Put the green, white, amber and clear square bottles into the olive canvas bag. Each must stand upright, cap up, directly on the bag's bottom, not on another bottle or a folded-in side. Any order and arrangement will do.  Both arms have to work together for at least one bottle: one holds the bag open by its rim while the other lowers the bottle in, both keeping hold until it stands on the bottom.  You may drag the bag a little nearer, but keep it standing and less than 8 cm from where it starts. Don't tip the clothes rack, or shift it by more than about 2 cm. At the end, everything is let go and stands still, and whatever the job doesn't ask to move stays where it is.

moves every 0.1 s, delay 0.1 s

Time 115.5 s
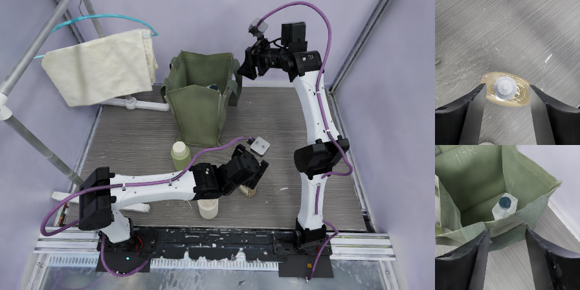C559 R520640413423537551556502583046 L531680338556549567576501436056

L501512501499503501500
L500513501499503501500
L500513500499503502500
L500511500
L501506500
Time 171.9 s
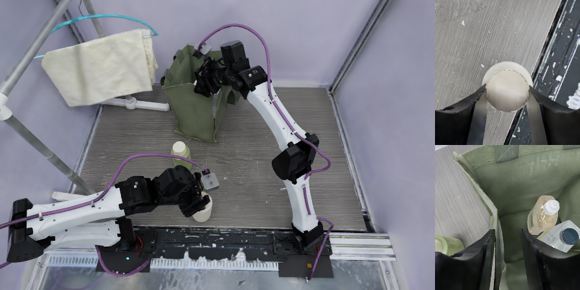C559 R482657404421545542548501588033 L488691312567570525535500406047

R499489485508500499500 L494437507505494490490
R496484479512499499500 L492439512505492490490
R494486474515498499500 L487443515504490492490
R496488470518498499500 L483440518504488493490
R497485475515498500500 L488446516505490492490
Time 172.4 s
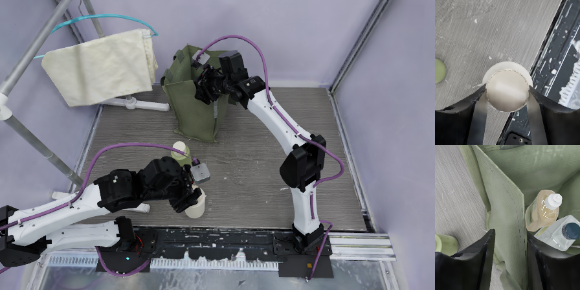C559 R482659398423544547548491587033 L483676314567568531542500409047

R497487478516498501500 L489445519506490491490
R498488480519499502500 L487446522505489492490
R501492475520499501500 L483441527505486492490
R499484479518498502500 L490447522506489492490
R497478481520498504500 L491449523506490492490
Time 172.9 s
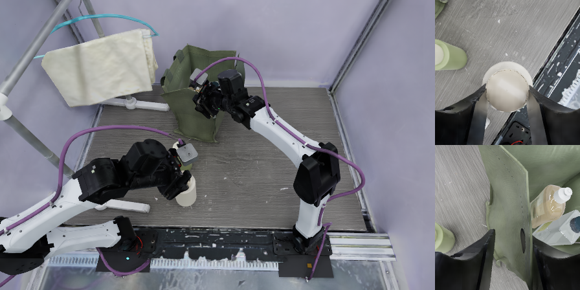C559 R482664389424540551545478586033 L476663322563566542555501416047

R498480482521498505500 L489452524506490493490
R500490476522497503500 L485448530506488493490
R499488479518497503500 L490452525507491492490
R498486480519497504500 L492450523508492492490
R499486480520497504500 L491450524508492493490
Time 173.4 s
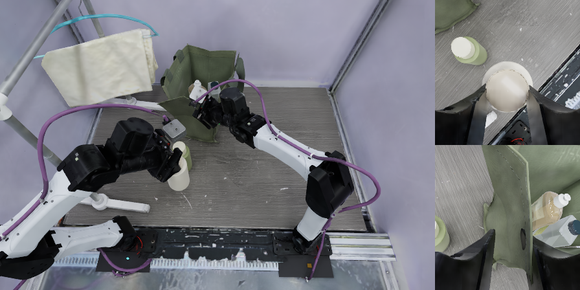C559 R482665384422530554543463582033 L471654330556565552567501426047

R500491475521497504500 L488446529508490493490
R499488479518497503500 L491452525508492493490
R498487480518497504500 L490451524509492493490
R500488480519497504500 L489451524509492494490
R501493475520497504500 L486446529509490494490
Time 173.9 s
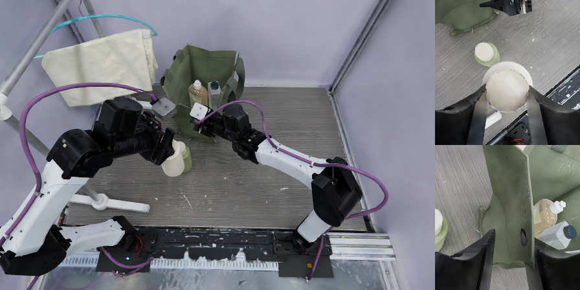C559 R482668377420520556541449576033 L466643338550564558576500435047

R500491478517497503500 L489452525509492494490
R499489480517497504500 L490454523509492495490
R500489482516497504500 L490457519509493495490
R501491480516497504500 L488456520509492496490
R501491480515497503500 L489458520509493495490
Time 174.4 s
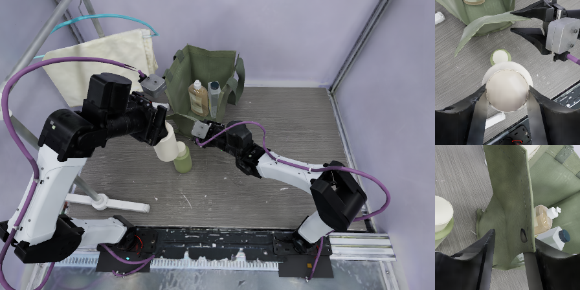C559 R482671372418512556538439569033 L462634347544562565583500444047

R501488484512498504500 L492463516509495495490
R501488485511498503500 L493466513509496495490
R501488486509498503500 L494469511509496496490
R501490486508498503500 L496469510509497496490
R501491486507498503500 L496468510509497496490
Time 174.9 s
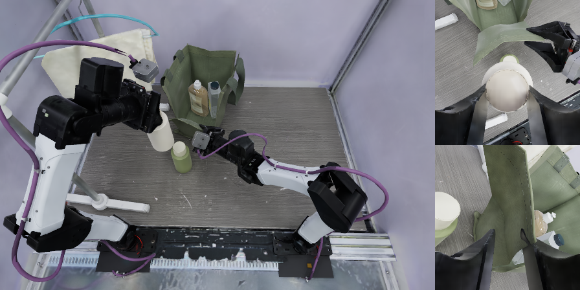C559 R482672368417506555537432563033 L459629352539562568587500450047

R501492486507498503500 L496469510509497495490
R501492486507498502500 L495470510510496495490
R501492487506498502500 L495471510510497496490
R501492488505499502500 L497472508510498496490
R501492489504499502500 L498472508510498496490
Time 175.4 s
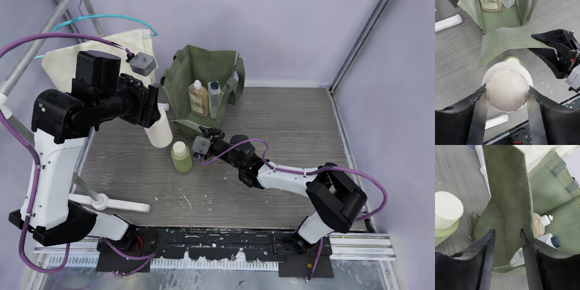C559 R482672367416502555537429560033 L457626354537562569588500453047

R501492490503499502500 L499475507510498496490
R501493491503499502500 L499476505509499496490
R501493491502498502500 L499476505510499496490
R501494490502498501500 L499475506510499496490
R500495492 L500477506509499496490
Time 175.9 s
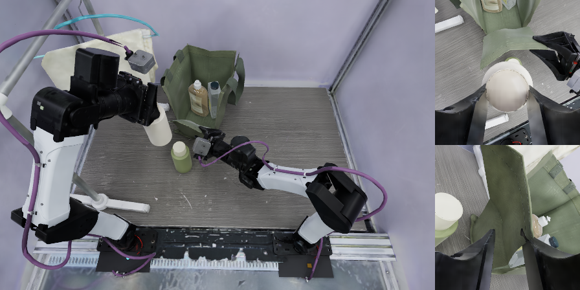C559 R482672366416501555538428559033 L457625354537561570588500453047

R500495494 L500481506508499496490
R499498497 L501488506506499497490
R500502499 L501495506503499499490
R500503500 L501498503
R500502500
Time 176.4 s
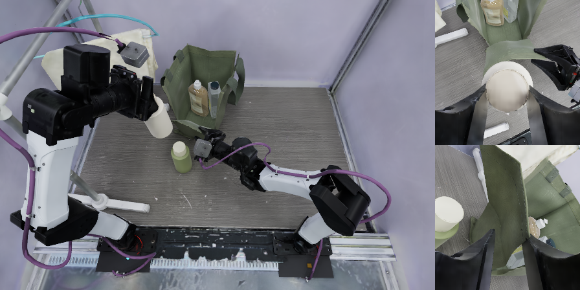C559 R482670365416499554538428558033 L457620355538554575589500454047

R500502500
R500502500
R500502500 L501502500
R500502500
R500502500
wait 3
R500502500
hold
R500502500
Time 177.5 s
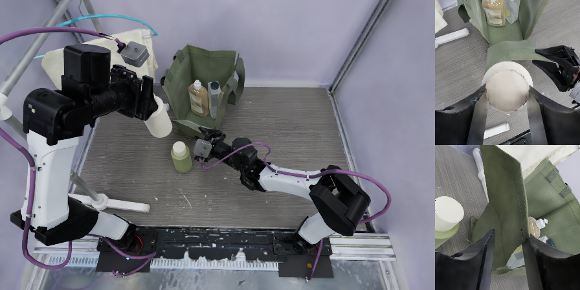C559 R482670365416499554538428558033 L457620356538555575589501455047

hold
hold
hold
R500502500500500500466 L508498512502500499490
R500501500500500500466 L515498525503500498490
R500501500500500500478 L515498525503500498490
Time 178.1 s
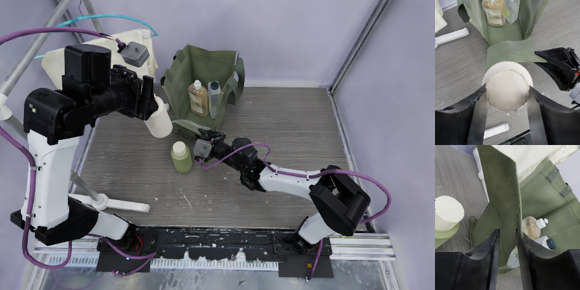C559 R482670364416499554538428558003 L458620357538554575589501455047

L519498533504501498490
L521496534505501498490
L524493538507501497490
L526495541507501497490
L526496542507500497490
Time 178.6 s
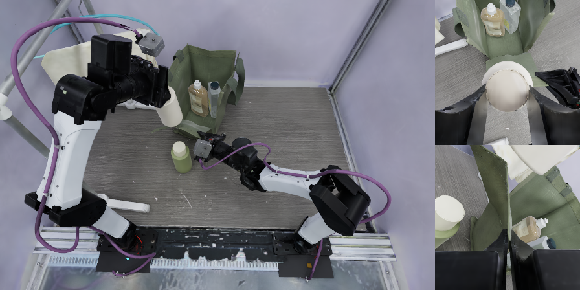C559 R482670364416499554538428558003 L466624371538553575589501455047

L524495541507500496490
L516490527507500496490
L515494525507500497490
L514498525506500497490
L517505530505500498490
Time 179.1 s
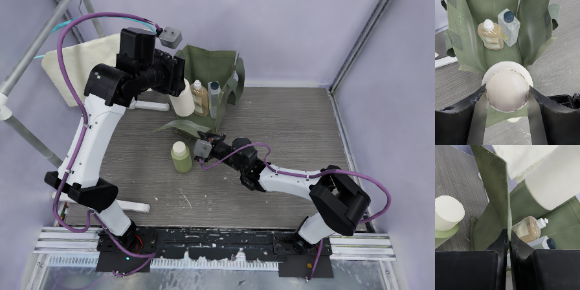C559 R482670364416499554538428558003 L472627383539551577589500455047

L515509526
L516519527500500500490
L515522527499501501490
L516522529500501500490
L513513523
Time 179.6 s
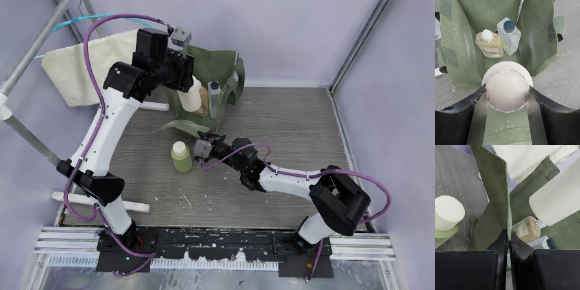C559 R482670364416499554538428558003 L478636394538552576589500455047

L513515523500501500490
L513516524
L515519528500501500490
L512510522
L511513519501501499490
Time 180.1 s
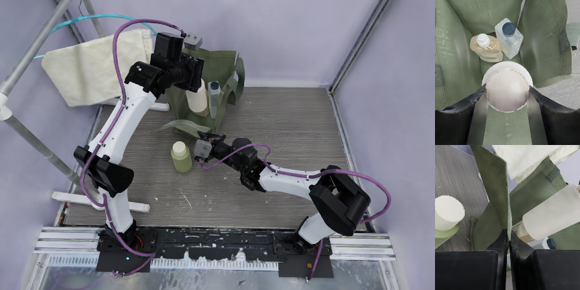C559 R482670364416499554538428558003 L483649404537557574589501455047

L510512517502501499490
L511513518502501499490
L509511515
L508525513499501500490
L506534509497501501490
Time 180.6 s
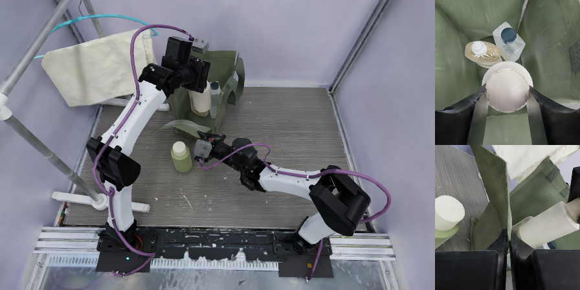C559 R482670364416499554538428558003 L487656410536557573589501455047

L506539507496501501490
L505524505
L507524505499501500490
L508526504500501500490
L509533503499501500490
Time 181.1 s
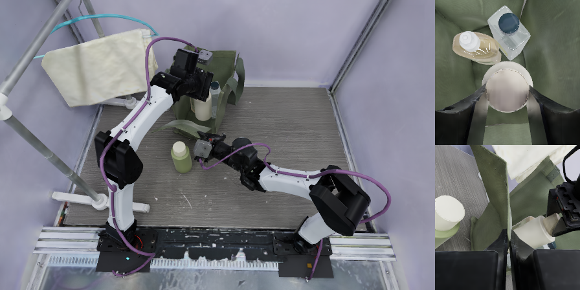C559 R482670364416499554538428558003 L488672412535562570589501455047

L507524501
L510521500
L513518500
L514519499
L512518497
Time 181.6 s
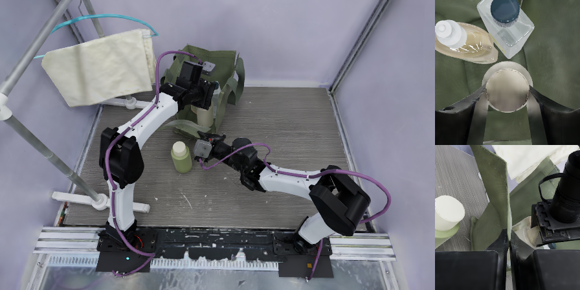C559 R482670364416499554538428558003 L490685412534564568589500455047

L510511498
L506507501
L504504502
L503504501
L503506500
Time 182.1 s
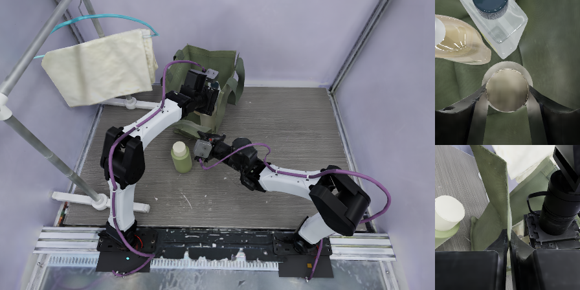C559 R482670364416499554538428558003 L493690412535563569589500454047

L502508498
L503509498
L503509498
L503507498
L501507496
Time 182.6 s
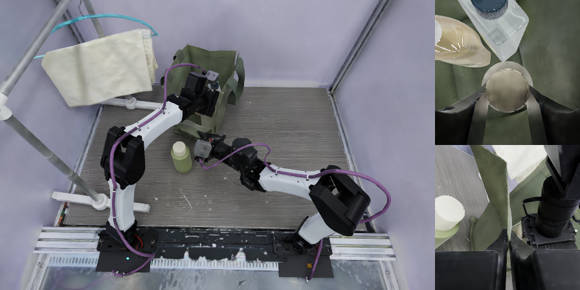C559 R482670364416499554538428558003 L493691412536561570589500455047

L501507495497500502490
L500507495497500502490
L500507495497500502490
L500507494497500502490
L500507495497500502490
L500507495497500502490
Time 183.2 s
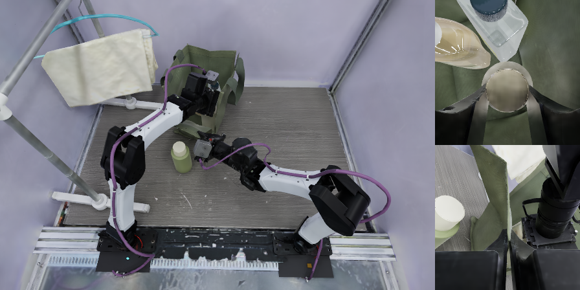C559 R482670364416499554538428558003 L493691413535561571589501455047

L499507495497500501490
L499506495497501501490
L499506495497501501490
L499506496497501501490
L499506496497501501490
L499506496497501501490
L499506496497500501490
L499506496497500501490
L499506496
L499505496
L498505497
L498505497
L499505497
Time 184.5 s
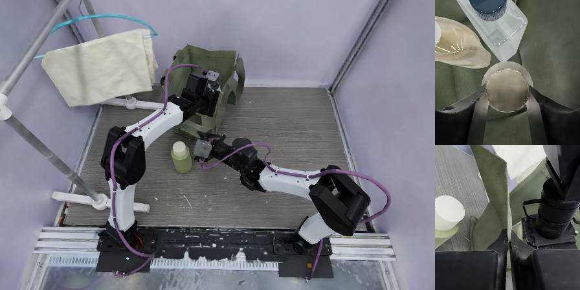C559 R482670364416499554538428558003 L493691412535561571589501455047

L499505498
L499505498
L499505498
L499505499
R500500500500500500531 L499504499499500501515
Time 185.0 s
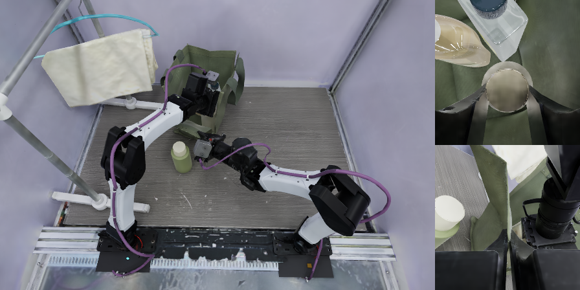C559 R482670364416499554538428558003 L493691412535562571590500456047

R500500500500500500531 L499504499499500501515
R500500500500500500527 L499504499499500501514
L501499502
L501499502
L501499502
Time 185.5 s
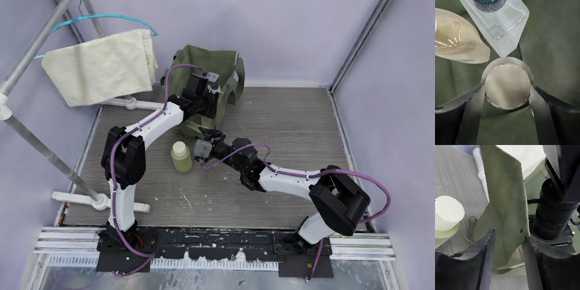C559 R482670364416499554538428558033 L493693411534564569590500456060

L501499502
L498486495
L495473489
L495472489
L489460483
L484448482503501499500
L481434481505501497500
L484433488508500496500
L484430489509500495500
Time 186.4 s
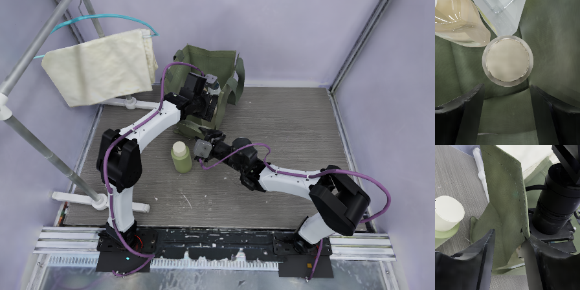C559 R482670364416499554538428558033 L489688403532569565589501455060

L480431490509500496500
L475431488507500497500
L478438491508500497500
R500498504497501500500 L477435489508500496500
R500495509494502500500 L476436485508501497500
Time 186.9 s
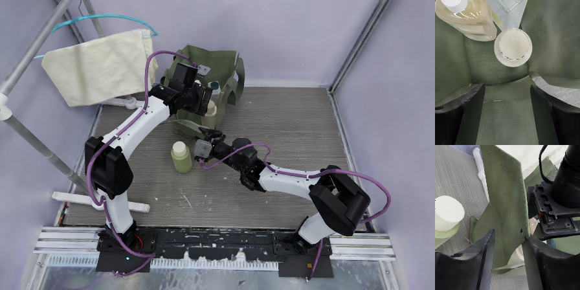C559 R482670364416499554538428558033 L483675399532568566590500456060

R499493512491502499500 L474433481507501497500
R499491512492502500500 L477439485508501497500
R499488515489502500500 L476441480508501497500
R501489519486503500500 L474446475508501497500
R501487522483504500500 L470446471507501497500
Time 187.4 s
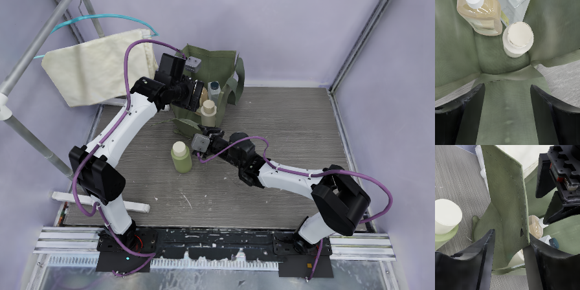C559 R481668368417505555538432563033 L477663393533568565589500455060

R501490518486503500500 L475451477508501497500
R501494516485503499500 L474456473508501497500
R501497516483502499500 L474462469507501498500
R501493520481503499500 L471465463506501498500
R502493517485503500500 L475471469506500498500
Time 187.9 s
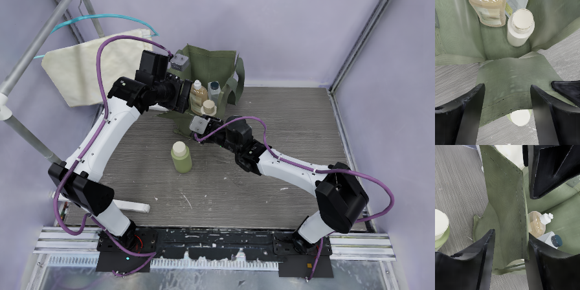C559 R481663375419513557540442571033 L468653383534566567589500455060

R503493517484503499500 L475475468506500498500
R502493518482503499500 L476481465505501499500
R502491521481503499500 L476485465504501499500
R503487525478504500500 L479486464504500499500
R504488526475503499500 L484487465505499499500
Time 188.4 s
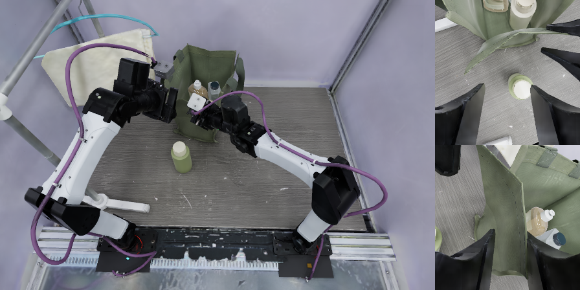C559 R480659383421522557543455578033 L460649371534566567590500456060

R503489529472503499500 L494499472505497499500
R504492530470503499500 L501511480505496499500
R506499528468502499500 L506520488505495499500
R508505526467501499500 L507522496507493498500
R511510520469500500500 L507521501509491496500
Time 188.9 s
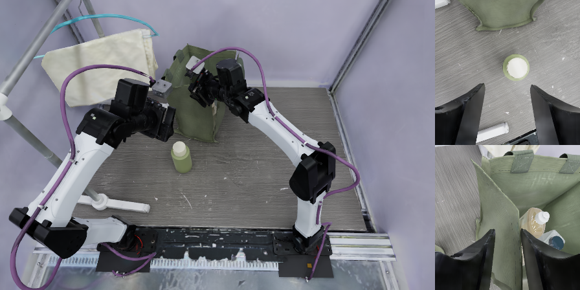C559 R478651399422535552547478586033 L460660360532570563589500455060

R513513515472499501500 L507520502511490495500
R512513502478499500500 L505505506512491494500
R509508494484499500500 L504502508513492494500
R507503488489499500500 L504500510513492494500
R505496490494499500500 L504505507512493495500
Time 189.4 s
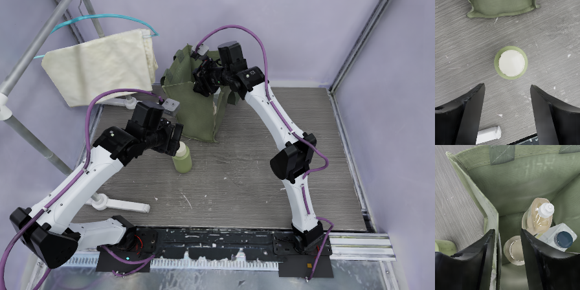C559 R481656405422545543547498588033 L463673357528570566591501460060

R504492493497500501500 L504503506511493495500
R503491496 L503494509511494495500
R503495497 L502491511511494494500
R503495498 L501489510511494494500
R503494499 L501492509510495495500
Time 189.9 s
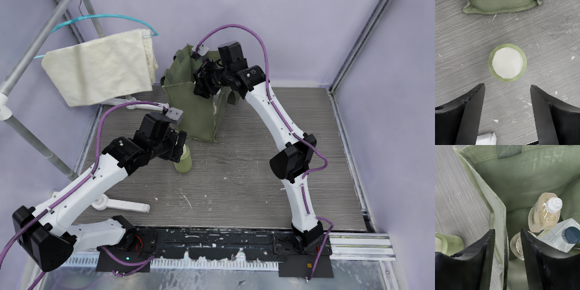C559 R481656403422547541547501588033 L465679356526569567593502462060

R503494500 L501492507509495495500
R503494501 L501491508509496495500
R502494501 L500492508509496496500
R502494500 L500492507509496496500
R501494499 L501489507509496496500
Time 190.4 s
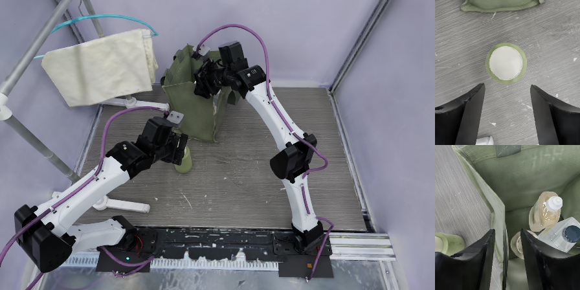C559 R482656403422547541547502588033 L465683355525569568593502463060

R501494499 L500486508509496495500
R500494499 L499484509509496495500
R500494499 L498484509509496495500
R500494499 L498484508508496496500
R501494499 L498484508508496496500
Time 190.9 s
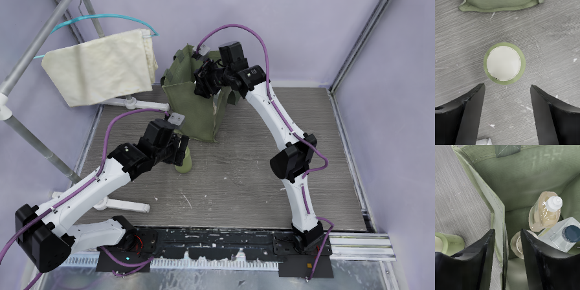C559 R482656403422547541547502588033 L466684355526568569593502464060

R500495499 L498485507507497496500
R500496500 L499490506505498497500
L500496504502499499500
R499502501
R499504501 L500503500
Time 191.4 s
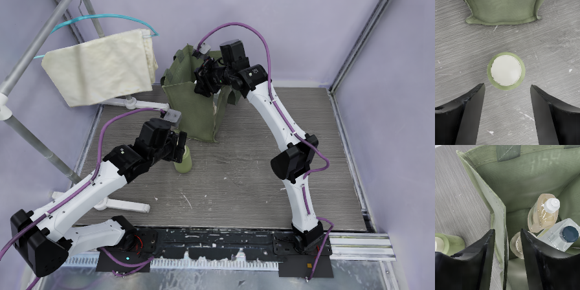C559 R482653403421545542547501588033 L466679357527562574594500466060

R499505501 L500503500
R499505501 L500503499
R499504501 L500503499
R500504501 L500502499
R500504501
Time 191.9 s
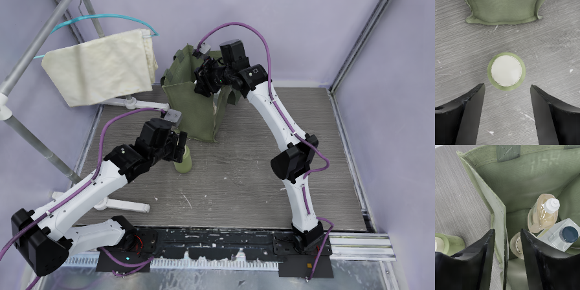C559 R482653403421545542547501588033 L466680357526562574594501466060

R499504501
R500504501
R500504501
R500504501
R500504501
R500504501
R499504501
R500504501
R500503501
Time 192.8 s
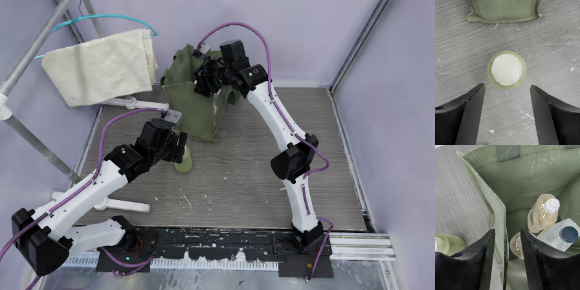C559 R482653403421545542547501588034 L465680357526563573594501466060

R500503501
hold
hold
L502507505501500499510
L502515508501500499510
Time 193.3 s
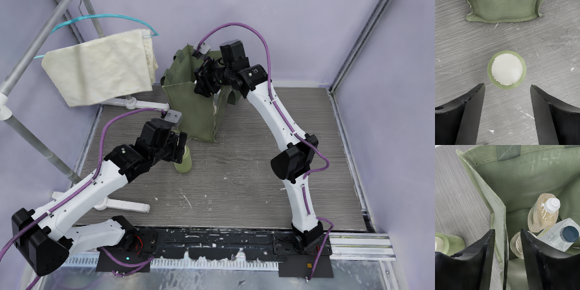C559 R482654403421546542547501588034 L465680357526563573594501466063

L502515508501500499507
L502520510
L503518510
L504517511
L503514509
